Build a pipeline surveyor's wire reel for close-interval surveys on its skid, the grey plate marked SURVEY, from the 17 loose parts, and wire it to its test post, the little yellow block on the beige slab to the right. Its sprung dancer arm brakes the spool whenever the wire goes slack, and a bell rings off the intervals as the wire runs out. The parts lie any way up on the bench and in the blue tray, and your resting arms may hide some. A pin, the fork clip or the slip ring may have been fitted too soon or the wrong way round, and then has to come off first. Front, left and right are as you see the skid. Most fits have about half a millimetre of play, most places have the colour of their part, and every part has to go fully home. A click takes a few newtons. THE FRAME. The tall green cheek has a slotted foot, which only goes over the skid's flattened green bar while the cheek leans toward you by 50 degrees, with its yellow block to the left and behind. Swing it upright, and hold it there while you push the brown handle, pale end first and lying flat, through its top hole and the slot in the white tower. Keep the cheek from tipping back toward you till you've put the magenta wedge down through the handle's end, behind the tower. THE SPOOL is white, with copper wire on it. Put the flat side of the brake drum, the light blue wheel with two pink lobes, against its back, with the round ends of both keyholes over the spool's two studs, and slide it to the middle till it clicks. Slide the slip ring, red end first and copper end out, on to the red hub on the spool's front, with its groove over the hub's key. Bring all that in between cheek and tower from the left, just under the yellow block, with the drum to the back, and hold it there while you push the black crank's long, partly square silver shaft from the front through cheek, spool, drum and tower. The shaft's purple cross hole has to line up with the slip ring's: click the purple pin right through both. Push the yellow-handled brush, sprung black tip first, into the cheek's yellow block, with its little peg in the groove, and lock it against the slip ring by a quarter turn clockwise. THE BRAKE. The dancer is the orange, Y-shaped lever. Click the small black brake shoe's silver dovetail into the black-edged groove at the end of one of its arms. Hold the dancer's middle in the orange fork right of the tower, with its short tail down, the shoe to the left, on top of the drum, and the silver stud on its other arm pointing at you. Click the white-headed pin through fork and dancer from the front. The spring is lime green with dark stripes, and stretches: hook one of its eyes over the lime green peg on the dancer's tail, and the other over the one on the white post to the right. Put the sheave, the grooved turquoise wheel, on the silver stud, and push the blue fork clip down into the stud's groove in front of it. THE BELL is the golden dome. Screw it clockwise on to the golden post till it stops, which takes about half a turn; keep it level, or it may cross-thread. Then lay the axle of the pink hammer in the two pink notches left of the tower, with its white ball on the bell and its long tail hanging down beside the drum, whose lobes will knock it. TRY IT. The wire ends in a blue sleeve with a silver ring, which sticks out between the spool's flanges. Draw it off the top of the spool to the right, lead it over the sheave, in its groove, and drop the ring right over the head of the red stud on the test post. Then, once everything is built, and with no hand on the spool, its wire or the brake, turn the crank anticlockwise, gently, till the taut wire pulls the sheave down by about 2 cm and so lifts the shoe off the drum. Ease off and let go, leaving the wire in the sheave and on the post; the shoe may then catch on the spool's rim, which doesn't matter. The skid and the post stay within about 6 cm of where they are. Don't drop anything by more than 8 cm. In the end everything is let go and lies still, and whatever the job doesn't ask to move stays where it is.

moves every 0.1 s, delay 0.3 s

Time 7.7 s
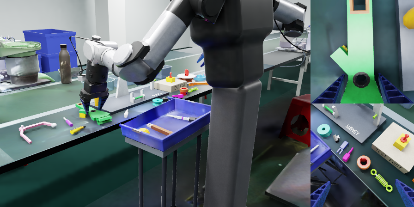C519 R560577626431572497496500600104e665520599 L436614541478596520572502569050e487547477

L500500500500500500460
hold
L500494500
L500488500
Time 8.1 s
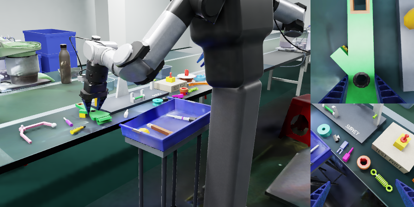C519 R560577626431572497496500600104e665520599 L436614541478596519572502569042e486547477

L498483502
L498484502
L498484502
L498484501
L498483501
